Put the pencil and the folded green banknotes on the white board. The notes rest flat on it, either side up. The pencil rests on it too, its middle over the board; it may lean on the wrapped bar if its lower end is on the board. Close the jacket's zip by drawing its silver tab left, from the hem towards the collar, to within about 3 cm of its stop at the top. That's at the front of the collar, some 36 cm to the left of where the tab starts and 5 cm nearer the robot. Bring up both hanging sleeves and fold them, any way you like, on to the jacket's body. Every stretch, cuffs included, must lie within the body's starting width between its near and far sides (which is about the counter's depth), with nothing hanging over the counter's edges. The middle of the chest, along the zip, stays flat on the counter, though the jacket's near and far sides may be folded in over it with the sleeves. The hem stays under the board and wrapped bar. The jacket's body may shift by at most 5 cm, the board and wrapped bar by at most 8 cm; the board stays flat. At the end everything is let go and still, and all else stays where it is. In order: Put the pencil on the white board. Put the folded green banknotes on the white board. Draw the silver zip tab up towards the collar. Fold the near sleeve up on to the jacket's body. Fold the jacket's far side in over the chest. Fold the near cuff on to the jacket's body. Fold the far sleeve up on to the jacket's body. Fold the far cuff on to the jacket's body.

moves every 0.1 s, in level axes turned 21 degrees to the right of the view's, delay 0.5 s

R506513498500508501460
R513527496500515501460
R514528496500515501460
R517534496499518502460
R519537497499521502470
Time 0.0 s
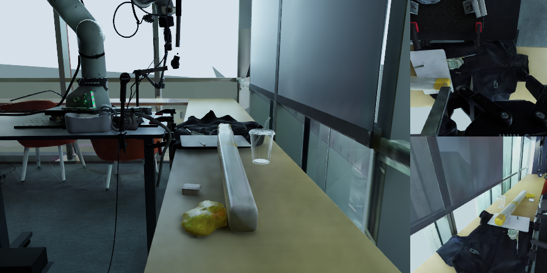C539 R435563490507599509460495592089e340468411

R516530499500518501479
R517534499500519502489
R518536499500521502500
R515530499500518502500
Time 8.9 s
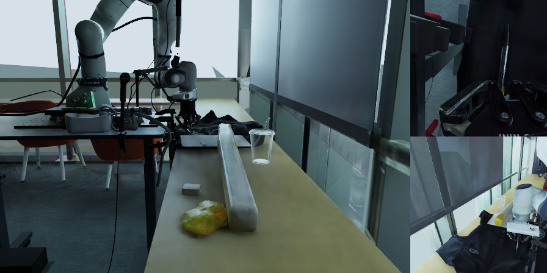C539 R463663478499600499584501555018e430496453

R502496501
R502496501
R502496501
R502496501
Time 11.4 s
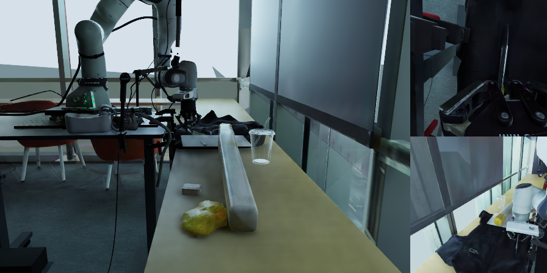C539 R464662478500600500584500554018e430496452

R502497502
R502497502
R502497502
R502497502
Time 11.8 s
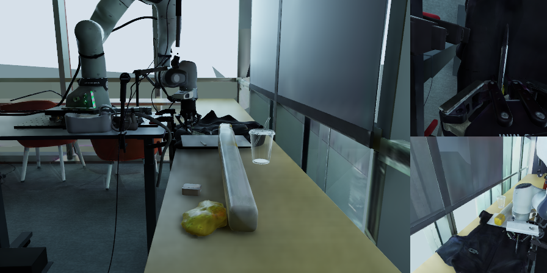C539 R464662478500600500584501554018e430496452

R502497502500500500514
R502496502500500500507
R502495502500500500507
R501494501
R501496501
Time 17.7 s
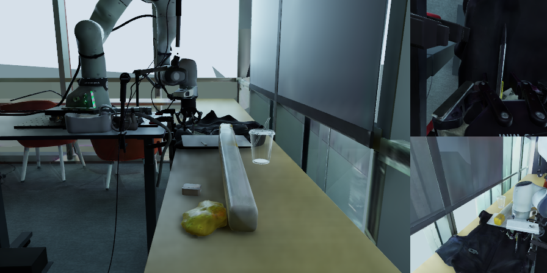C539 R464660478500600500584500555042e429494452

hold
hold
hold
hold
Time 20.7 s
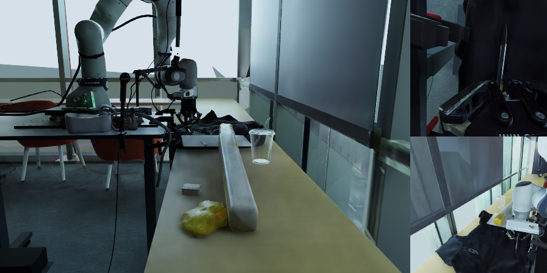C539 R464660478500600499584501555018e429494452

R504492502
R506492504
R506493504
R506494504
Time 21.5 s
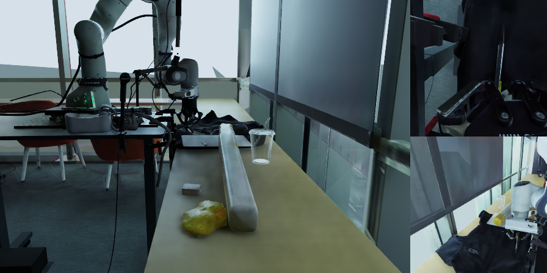C539 R465660479499600499584501554026e429494451

R506504504
R506504504
R506503504
R506503504
R506502504
R506502504
R506502504
R506502504
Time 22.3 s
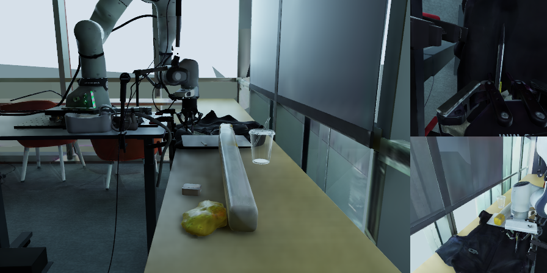C539 R465660479498600499584502554026e429494451

R504501502
R501500500
R500498499
R498495498
R498489498
R498483498
R495481504
R493480509
R493480510
R491482512
R491484513
R489487510
R487490506
R487492504
R487492504
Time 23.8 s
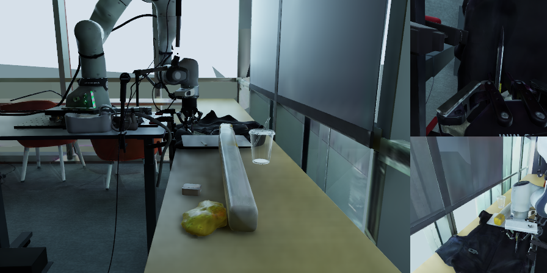C539 R464658481499600500584501555026e428493452

R488492502
R489492500
R491492498
R492492496
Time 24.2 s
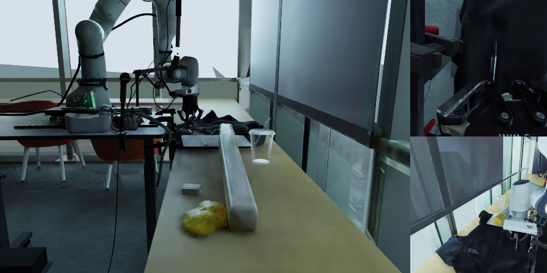C539 R464657485500600500583500556026e427492453

R492492496
R492493495
R492494495
R495496495
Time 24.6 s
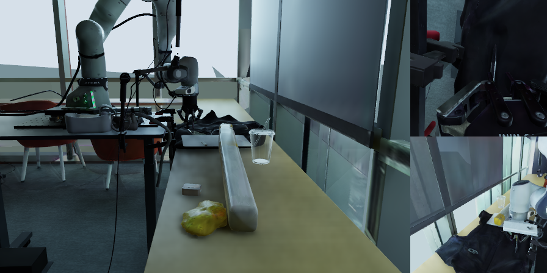C539 R463657487500600501583500556026e426492454

R498498496
R500500497
hold
R501502500
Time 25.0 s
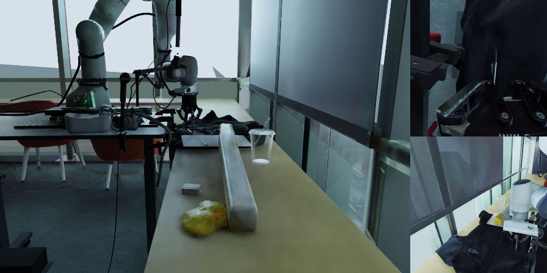C539 R461656487500600500584500555026e425491454

R501502501
R501502501
R501502501
R501502501
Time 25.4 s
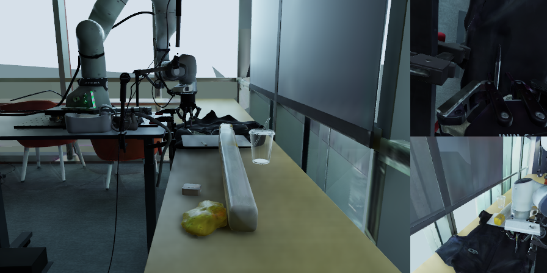C539 R460655485500600499584501554026e424490454

R501502501
R501502501
R501501501
R501502501
R501501501
R501501501
R501501501
R501502501
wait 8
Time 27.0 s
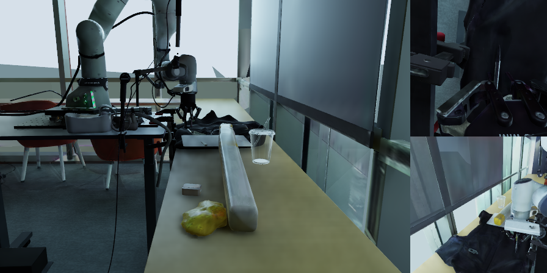C539 R460655486500600499584501554026e424490454

R501504500
R501508500
R502511500
R502510500
R503510500
R503510501
R503510501
R503511501
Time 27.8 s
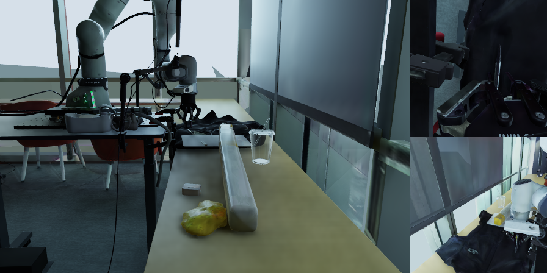C539 R460656485499600499584501555026e425491455

R503509502
R503506502
R503503502
R503501502
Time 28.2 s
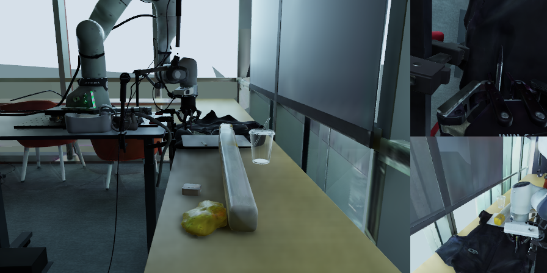C539 R460659485499600498584502555026e426493456

R503501502
R502501501
hold
hold
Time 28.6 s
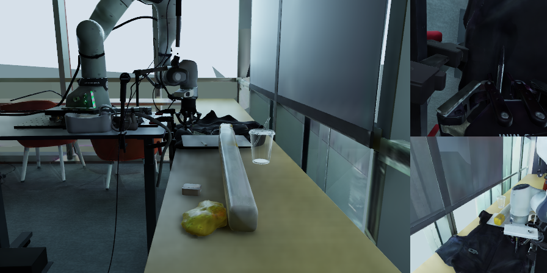C539 R461661485498600498584503555026e427495457

hold
R499499500500500500474
R499499500500500500474
R499499500500500500477
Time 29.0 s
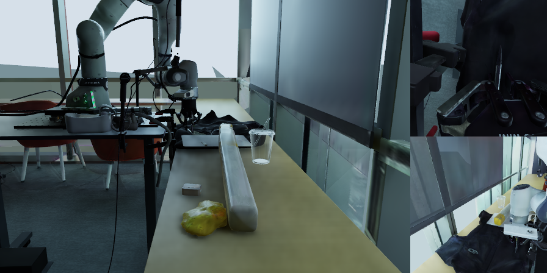C539 R461661485500600499584501555026e427496457

R500499499500500500487
R500499499500500500491
R500499499500500500491
R499499499500500500491
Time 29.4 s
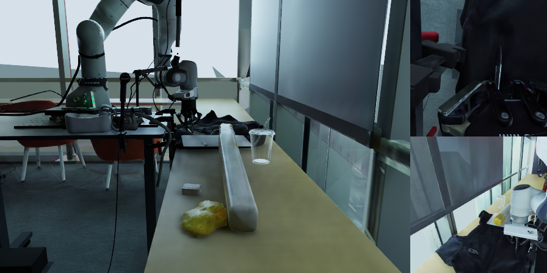C539 R461662486500600499584500555018e427496457

hold
hold
hold
hold
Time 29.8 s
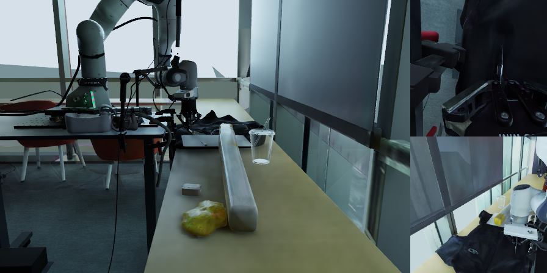C539 R461662485500600499584500555009e427495457

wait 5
R507478497
R514458493
R524456483501501499491
R529461474501503498491
R527473470501504498491
R527486468501505498491
R528494469501505498491
R532498469502505498491
R526499478502503498491
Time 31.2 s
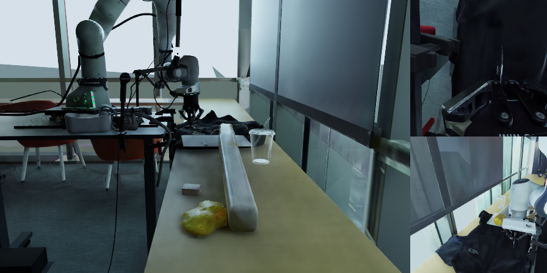C539 R467654484502600501584498554009e425491453

R530500479502503497491
R533502479502504497491
R538503476502505496491
R531505481502504497491
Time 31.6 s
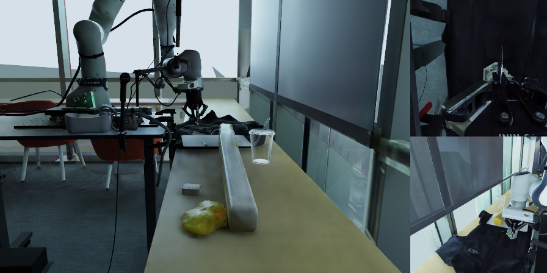C539 R476649474506600502586494550009e425487446

R532509479502504497491
R534513478502504497491
R536514477503504497491
R531514482502503498491
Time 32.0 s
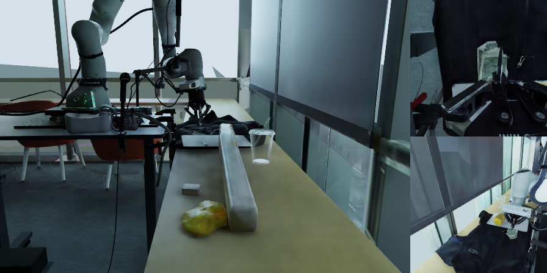C539 R485648465510599503588490546009e428488441

R525519486
R520522492
R518523495
R517522496
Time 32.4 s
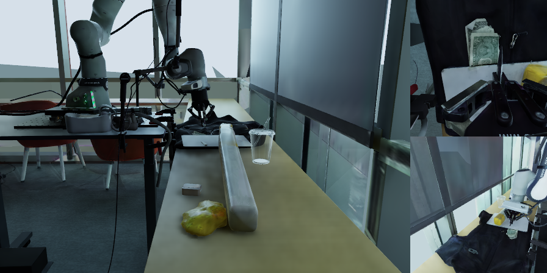C539 R492648459513599504590487542009e430489437

R516520496
R514518497
R513516498
R512515499
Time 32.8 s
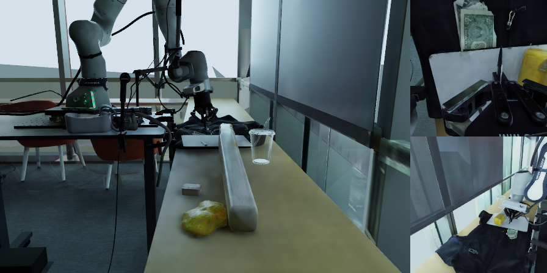C539 R498651453514599504590485541009e434493434

R512514499
R511514499
R510512500
R508510501
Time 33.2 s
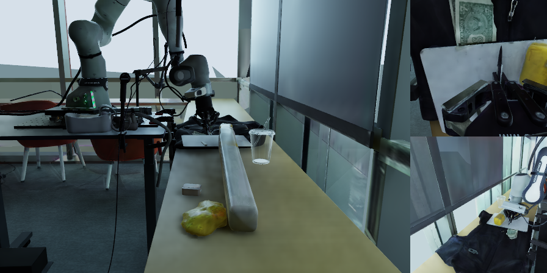C539 R500655451514599503590486541009e436496433

R507508502
R507507503
R506507503
R506507503
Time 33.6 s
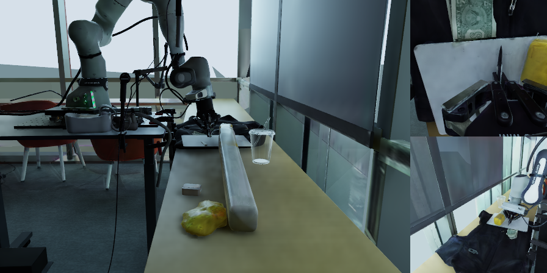C539 R501657449514599503590486541009e438498433

R505507502
R504505501
R502503500
hold
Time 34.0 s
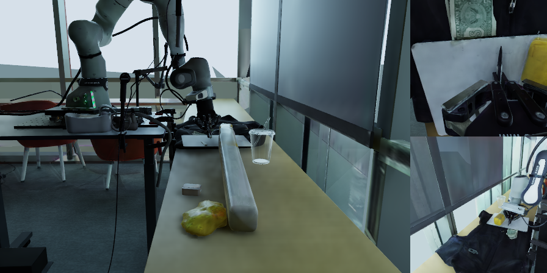C539 R502657449514599504590485541009e438499432

R499502500
R498502500
R498501500
R497499500500499500540
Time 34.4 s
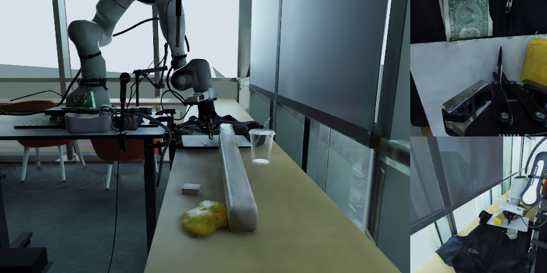C539 R504659450515599505590485540009e440501431

R496497501500499500540
R485482504500500500540
R473468506500500501540
R462467515498500504540
R458467523497500506540
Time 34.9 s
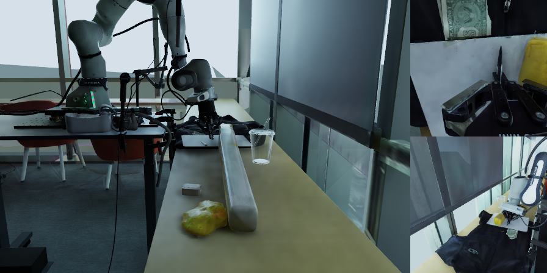C539 R504659450515599505590484540010e440501431

R458471527496500508539
R467476520497502506529
R472480516497502505520
R475484512497503505511
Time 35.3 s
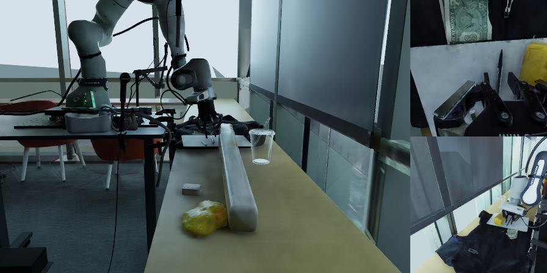C539 R502657452514599506590484541042e439499432

R476486510497503505500
R478486510497503505500
R480486509497503504500
R483486507497503503500
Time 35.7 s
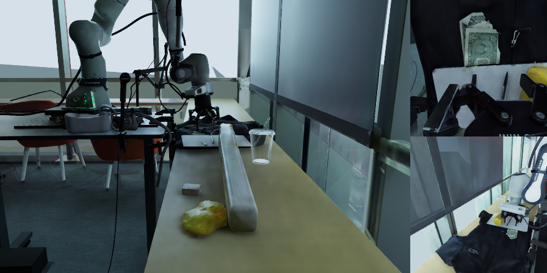C539 R492653461508600504589491544084e434494436

R485485505498503503500
R486485504498503503500
R486485503498503502500
R487486504498503502500
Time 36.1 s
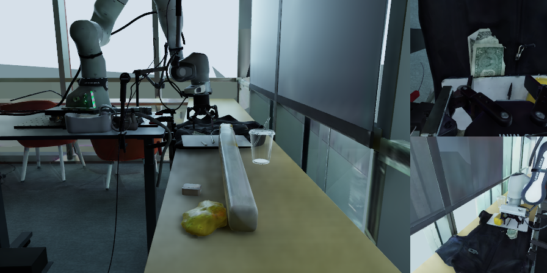C539 R488653465504600502589496545086e432493439

R488486503498503502500
R489486501498504502500
R491485499498504501500
R493485498498504501500
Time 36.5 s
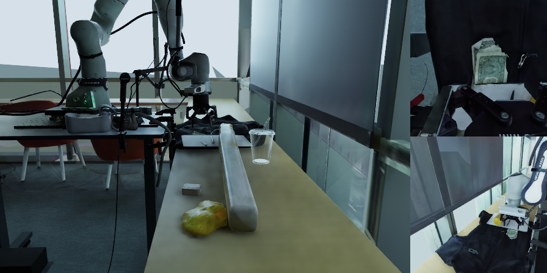C539 R486653467502600502589498545086e432492441

R493486497498503501500
R494486497499503500500
R494487497
R495490497
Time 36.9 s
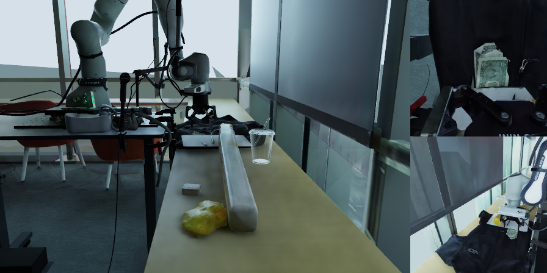C539 R484653468500600501589499545086e431492441

R496494497
R499498498
hold
R501503500
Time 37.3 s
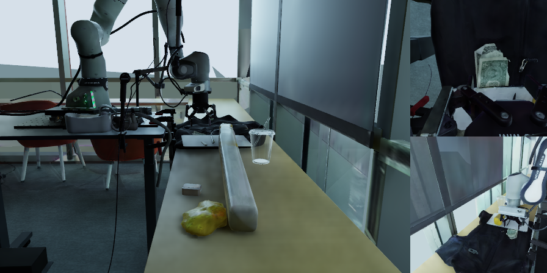C539 R483651469500600501590500544086e430491442

R502503500
R502503501
R502503501
R502503501
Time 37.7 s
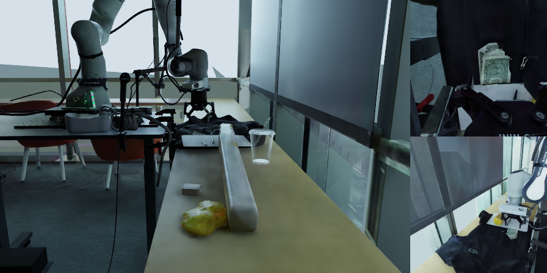C539 R482649468500600500590500543086e428488442

R502503501
R502503501
R502503501
R502503501
R502502501
R503502501
R503501501
R502500501
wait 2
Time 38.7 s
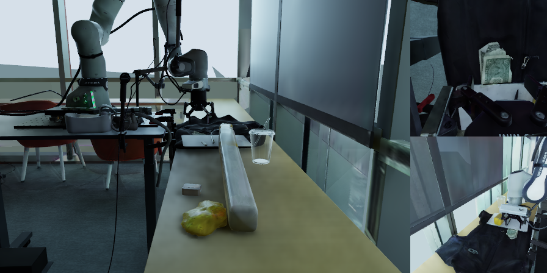C539 R482649467500600500591500542086e428488442

hold
hold
R500511500
R500521500500498500500
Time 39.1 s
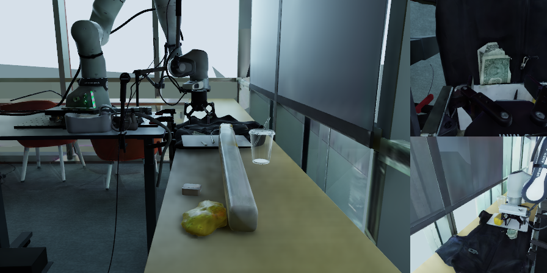C539 R482649468500600500591500542086e428489442

R500527500
R501523500
R503521500
R503518500
R503515500499498500500
R503514500
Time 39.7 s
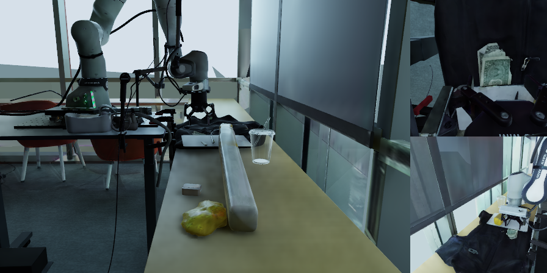C539 R482652468500600500590500543086e430490442

R503512500
R503511500
R502511500
R502511499499498499500
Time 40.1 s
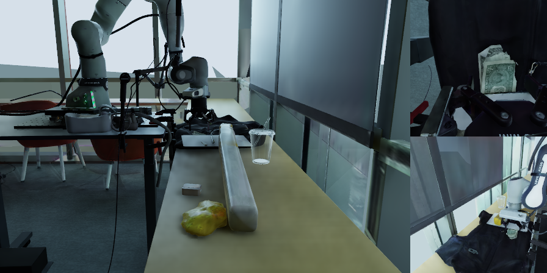C539 R482658468500600500590500543086e433495444

R502508499
R502505499
R502502500
hold
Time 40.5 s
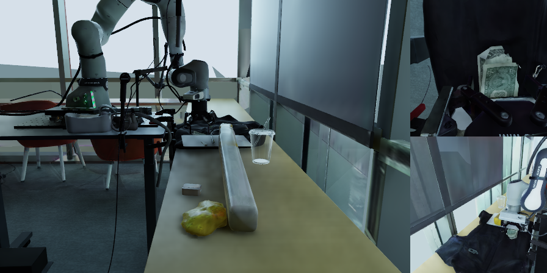C539 R482662468499600500590501544086e435498445

hold
hold
R500500500500499500460
R500500500500500500460
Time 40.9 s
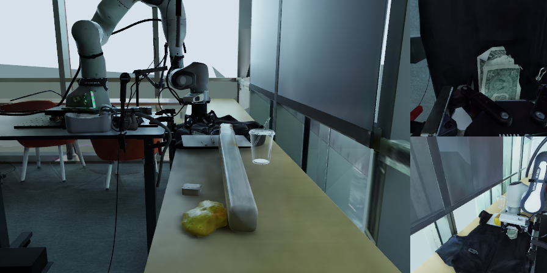C539 R482664468500600500589500545086e436500445

R500500500500500500460
R499500499500500500460
R499500499500500500460
R499500499500500500460
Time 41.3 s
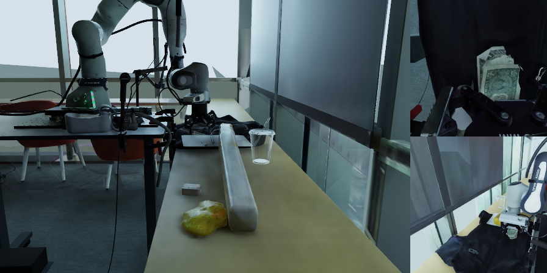C539 R483664468500600499589500546083e436500446

R499500500500501500460
hold
hold
hold
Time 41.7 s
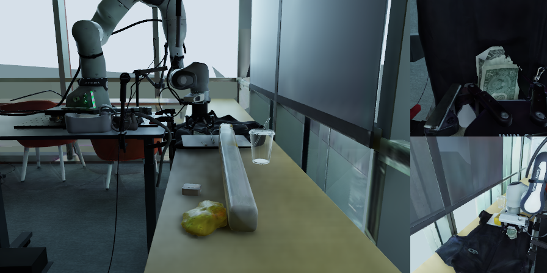C539 R483664468500600499589500546070e436500446

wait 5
R496499505
R494497509
R493486510
R494474508
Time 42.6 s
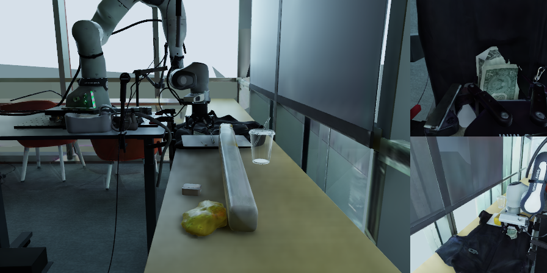C539 R483664468500600499589500546070e436500446

R497463498
R498455488
R499462471500502502490
R500472458500502503490
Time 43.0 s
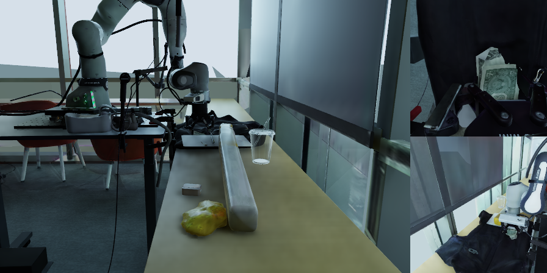C539 R482664470500600499589500545070e435499446

R500482450500502503490
R498489463
R498492465
R499492466501500502490
